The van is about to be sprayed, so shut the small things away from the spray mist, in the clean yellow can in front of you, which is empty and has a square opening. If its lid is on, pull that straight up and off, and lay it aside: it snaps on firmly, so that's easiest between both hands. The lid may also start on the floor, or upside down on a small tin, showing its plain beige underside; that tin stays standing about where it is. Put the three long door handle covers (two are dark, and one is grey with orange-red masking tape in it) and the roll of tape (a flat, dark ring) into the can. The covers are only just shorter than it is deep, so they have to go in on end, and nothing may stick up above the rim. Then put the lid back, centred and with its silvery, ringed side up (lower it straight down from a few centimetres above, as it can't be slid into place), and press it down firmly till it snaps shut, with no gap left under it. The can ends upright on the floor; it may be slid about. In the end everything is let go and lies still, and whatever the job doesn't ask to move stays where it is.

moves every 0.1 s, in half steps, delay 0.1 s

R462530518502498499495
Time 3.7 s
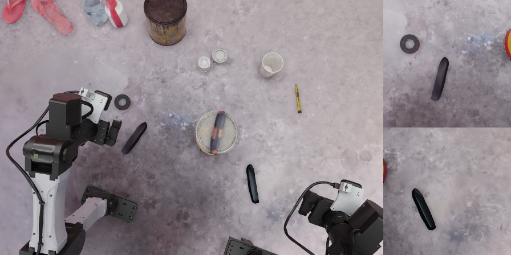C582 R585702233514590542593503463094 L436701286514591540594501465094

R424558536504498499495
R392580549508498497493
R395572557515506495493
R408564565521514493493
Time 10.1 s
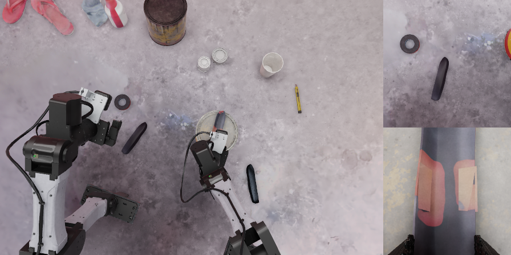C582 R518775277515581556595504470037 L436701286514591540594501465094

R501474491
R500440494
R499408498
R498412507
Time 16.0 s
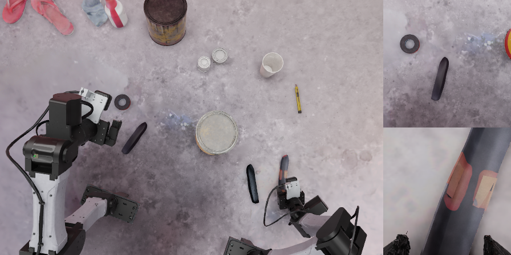C582 R595814232492582556599500515049 L436701286514591540594501465094

R477464472497496510500
R463496479495496515500
R464502483495496515500
R473500489498498511500
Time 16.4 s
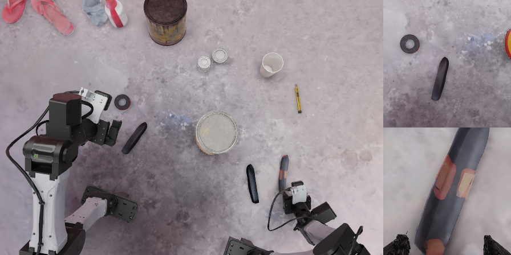C582 R597807229492582557599499514049 L436701286514591540594501465094

R478498493499498509500
R483496493498498507500
R489496498
R496494501
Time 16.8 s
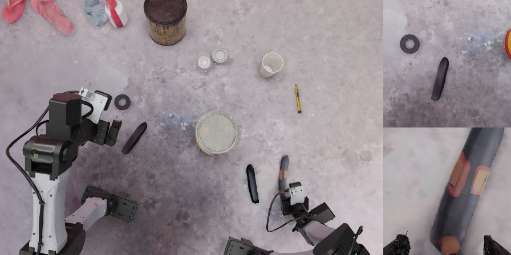C582 R594808228489582556599503515049 L436701286514591540594501465094

R503494503
R505496502
R503498501
hold
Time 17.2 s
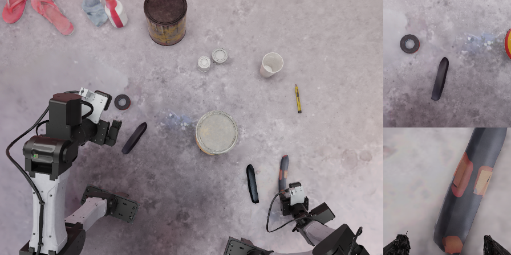C582 R593807228488582556599504516049 L436701286514591540594501465094

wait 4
R468472537508480506540 L530530506504524492500
R434442570517458511540 L562562512508546482500
R405418602523438517525 L593584518512566474500
R398408613527432522500 L611578526520576467500
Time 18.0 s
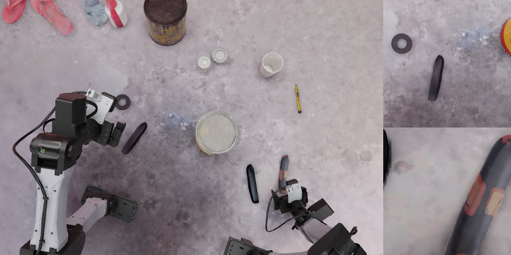C582 R588802234480580557596504528089 L438709286520591535590498456094

R393410606526432527500 L627562535529582462500
R386412596523432530500 L634558537532584459500
R380410592522432531500 L637562538529586458500
R380406592522430531500 L637570538528586458500
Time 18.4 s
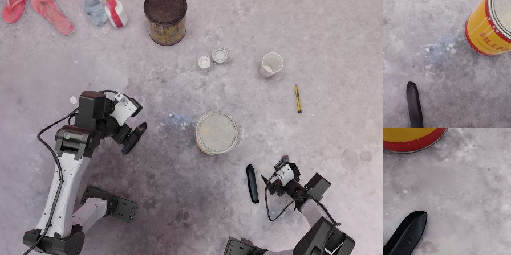C582 R572788254452568556579504562091 L453725290544585528567489427094

R381408589520432531500 L633572533525586457500
R382416585513434531500 L629570528527586456500
R396470558501454527500 L621568523526586455500
R413516535493474522500 L612568515524584455500
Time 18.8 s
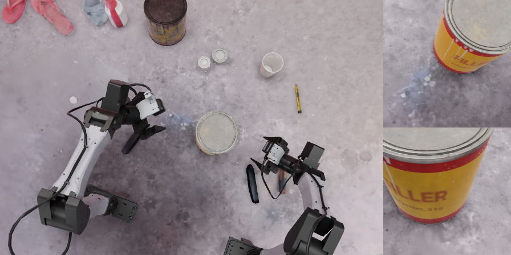C582 R556771273429555544551497586091 L471742297565576510531486406094

R433552509487490517500 L600566511524584453500
R451564511487498511500 L592556514525584451500
R456550520492502507500 L578562510523580451500
R455536522494504506500 L563574499520576455500
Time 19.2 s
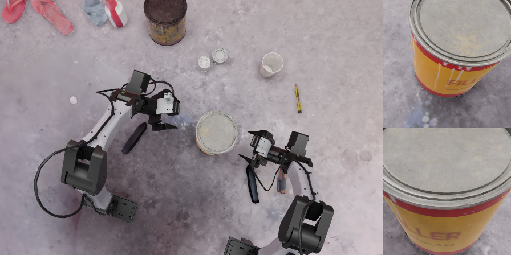C582 R545775276422552536543501590091 L485758302575565488490492401094

R468526518494504506500 L544582476508554468500
R483524512493504505500 L530582466498534477500
R496524508493506505500 L532558459494518483500
R499524503491504505500 L538544465493508486500
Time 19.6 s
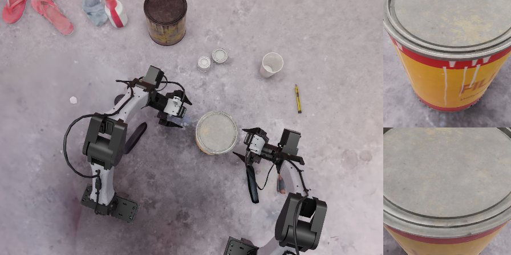C582 R540776278422551536542501591091 L492774304576558472465502407094

R498526501491504503500 L547526464492504488500
R497526499491502503500 L550516463488502489500
R497522499492502503500 L537508472485500493500
R498512501 L520504478485498493500
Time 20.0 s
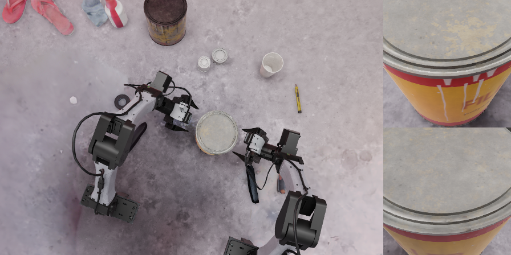C582 R540778278422551536544504590091 L499778301577557472461508408094

R499502504 L507504483483498493500
R499498504 L503504480481498494500
L501502480482498496500
L501504480482498496500
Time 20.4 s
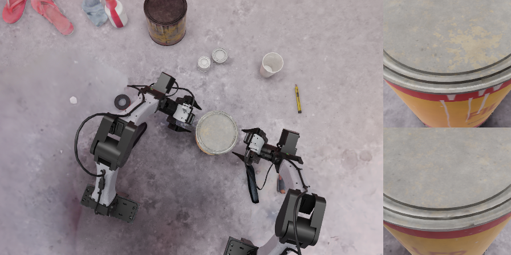C582 R540779278422551536544505589091 L501778300578556472461509409094

L500506481482498498500
L498506484487500498500
L499504490491500499500
L499500492
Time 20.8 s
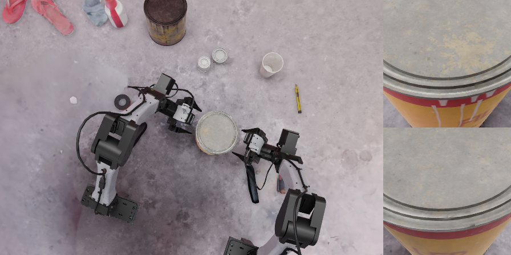C582 R540779278422551536544506590091 L501779298579553469461504408094

L498498494
L499500496
hold
hold
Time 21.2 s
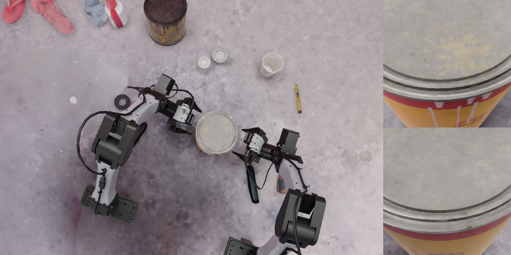C582 R540779278422551536544505590091 L501779298579552468461503408094

hold
hold
hold
hold
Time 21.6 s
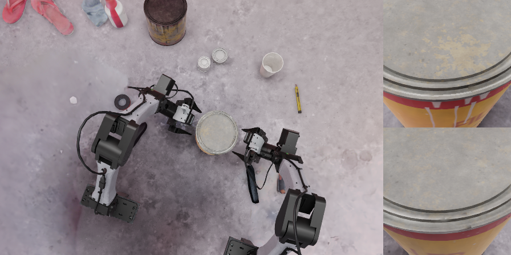C582 R540779278422551536544505590091 L501779297579552468462502408094

R494502500 L508500497
R485502501 L514502493
R480502505 L520502491
R477502506 L526500491
R482500504501500502500 L527492492505502496500
R485496501501500504500 L522486496506504494500
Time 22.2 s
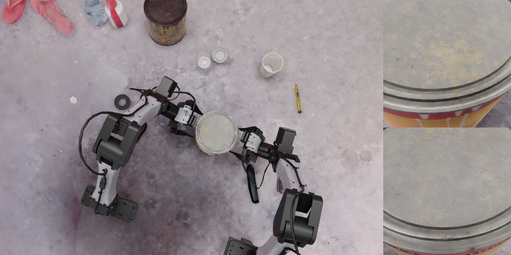C582 R537778279421550535543505590092 L502779295578552467462498408094

R484494503506498504494 L520482495507504491492
R482492502506496506494 L521480493507506489492
R478488504508494506493 L523478488504508488492
R475484507511494507500 L523476481502510487500
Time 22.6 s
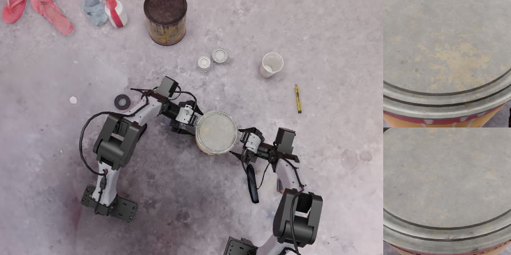C582 R537779278421550534543506590087 L503780296579552468463499407087

R461470510515488512500 L534462471501512480500
R446458511521484518500 L545448460499516475500
R440438515529480522500 L554430460499518467500
R433420520535476528500 L561410457498520458500
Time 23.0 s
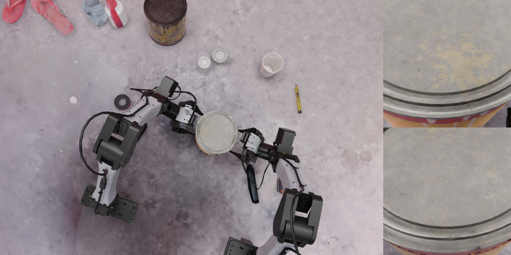C582 R537779278421550534543507590085 L503780296579552468463499407084

R430400523541472532500 L566390458497522450500
R427380526549470536500 L569372456498524441500
R423364528555468540500 L572356457501526436500
R422348530560464542500 L574342459502526429500
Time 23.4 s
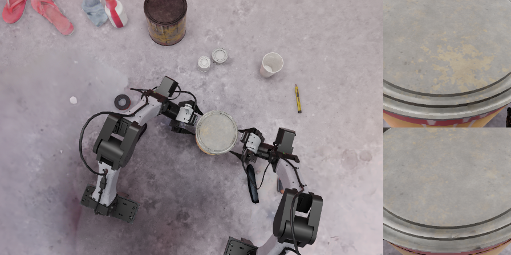C582 R537778278420550534543507590085 L503779296579551468464497407084

R423338529562464544500 L574332459505528426500
R425330529563462546500 L576320458506530421500
R425324529565462545500 L576316458508530421500
R425328527565462539500 L576322456511532424500
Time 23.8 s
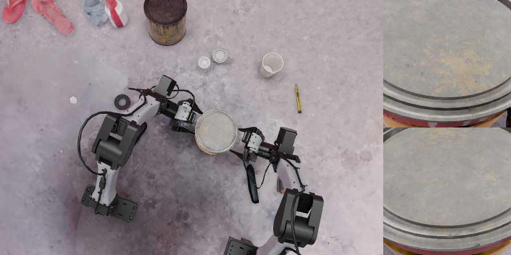C582 R536774280417543536541504591085 L504775297583545468466497406084

R426354512553466530500 L573352449511532437500
R427376503545468526500 L571382443511532447500
R434398494529474515500 L557408439510528469500
R442412487515480505500 L546424439511524488500
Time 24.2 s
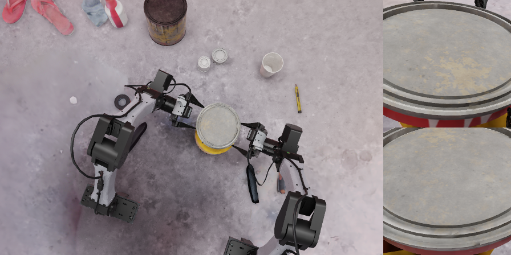C582 R537767284415534539541497591085 L505765300589534469466503406084

R450422480501486497500 L538436440511522502500
R461436480494492489500 L530448447514518514500
R471458483492496484500 L524466455516514520500
R480476486489498481500 L517480464514512522500
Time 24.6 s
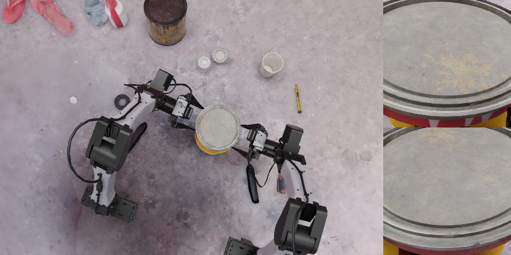C582 R536763281415538537541503591085 L504763298586539467465500406084

R482478492495498485500 L520476467514512514500
R482474498500496489500 L522470473512512504500
R486466503508496493500 L526460478514512497500
R486460509513496493500 L527454482514512493500
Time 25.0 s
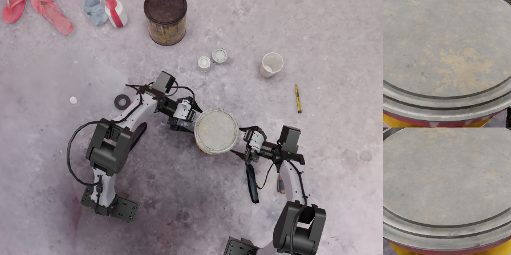C582 R535765278418546533542510590084 L502766296581549467464495407084

R487458511513496495500 L528452484514512491500
R487458511515496495500 L529450485513512489500
R487460511514496497500 L529452485513512489500
R486470509513494500500 L526464482509510488500
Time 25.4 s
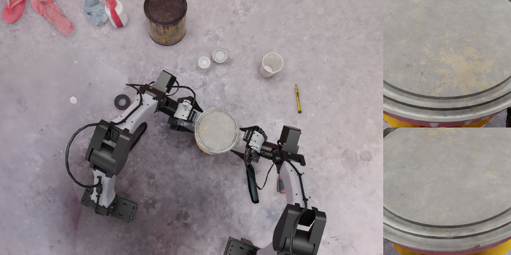C582 R536763278419548534543507590084 L503764296580551468464498407084

R483482506510494503500 L522478479505510490500
R482484504508494504500 L522482477503510490500
R482486504508494504500 L522480477503510490500
R482486504508494504500 L522480477503510490500
R482486504508494504500 L522480477503510490500
R482486504508494504500 L522480477503510490500
R482486504508494504500 L522480477503510490500
R482486504508494504500 L522480477503510490500
R482486504508494504500 L522480477503510490500
R482486504508494504500 L522482477503510490500
R482486504508494504500 L522480477503510490500
R479472506510492505500 L525466474502510489500
R474456505511492507500 L530452472503512484500
R467450480511492507500 L517446447503512484500
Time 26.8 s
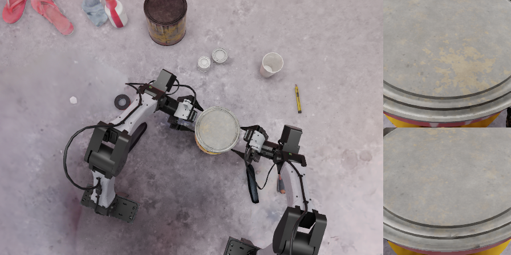C582 R536762279420548535543506590084 L503762297580551468463500407084

R458448453511492507500 L507444423501512485500
R450458426510490505500 L495454396500510487500
R446476415506492504500 L489472385499510490500
R454488429506492504500 L494486400499510490500
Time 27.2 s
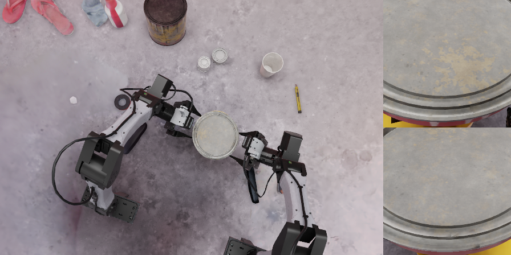C582 R533756271419548535542504591084 L500756289580551469463501407084

R455492433508492504500 L496490406500508489500
R456492435511492502500 L497488408504508488500
R456490437511492502500 L496488410505508490500
R459486438513492502500 L496484412505508490500
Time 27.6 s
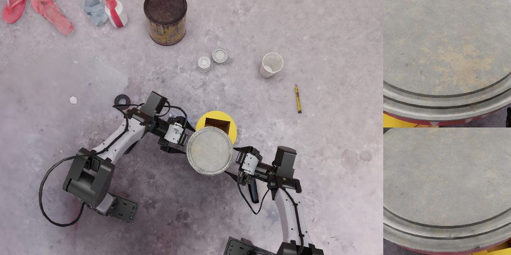C582 R528757258420550532541507591084 L495757276579553469463500407084

R459486438513492502500 L494484411504506488500
R458488441513492502500 L494486413504506488500
R457492439514492504500 L492490412504506486500
R460496440514494504500 L494494413504506486500
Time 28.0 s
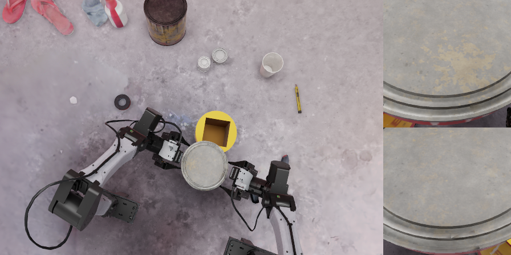C582 R524757246421553531540507591084 L490757263577556471464501407084

R462496446514494504500 L497496420502508487500
R464510453516494503500 L500510428504508486500
R466524463518492504500 L501524436505506483500
R468528471519492506500 L503526444504506482500
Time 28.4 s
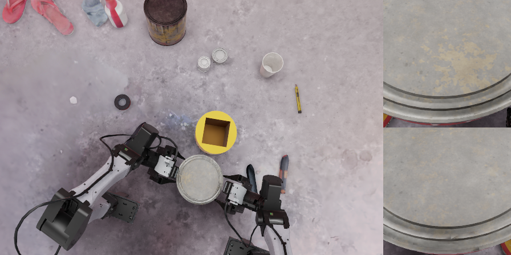C582 R520760234422556529539508592084 L485761251575559472465500406084

R474540488521492505500 L511536460506506481500
R482546509525494504500 L523540481511506477500
R485546518525494506500 L526542491513504476500
R487554522525494506500 L528550496511506477500
